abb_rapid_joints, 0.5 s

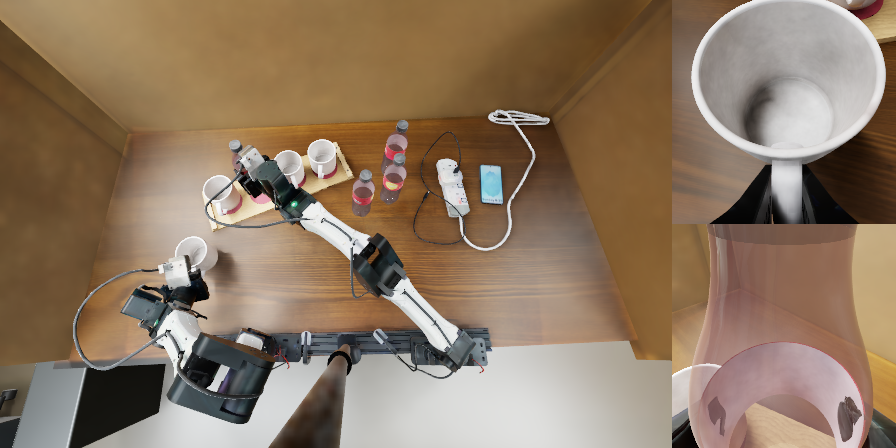R joints 49 156 140 3 1 2, 493 320 173, 64 73 -23, 75 -67 -2, 59. L joints 68 70 28 -16 36 45, 195 456 85, 71 18 -68, 22 -97 -2, 13. Camera 56 25 879, 34 4 -94, 1 -100 -4
T_ROB_R: MoveAbsJ [49.4,156.4,140.1,2.9,0.7,1.7], vmax, fine, tool0;
T_ROB_R: g_MoveTo 58.9;
T_ROB_L: MoveAbsJ [67.8,69.7,27.7,-16.1,36.2,44.9], vmax, fine, tool0;
T_ROB_L: g_MoveTo 13.3;

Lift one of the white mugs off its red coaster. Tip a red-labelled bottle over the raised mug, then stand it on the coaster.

T_ROB_R: MoveAbsJ [49.4,158.8,140.7,4.3,0.4,0.3], vmax, fine, tool0;
T_ROB_R: g_MoveTo 17.8;
T_ROB_L: MoveAbsJ [67.6,70.0,25.3,-15.3,35.7,44.1], vmax, fine, tool0;
T_ROB_L: g_MoveTo 0.0;
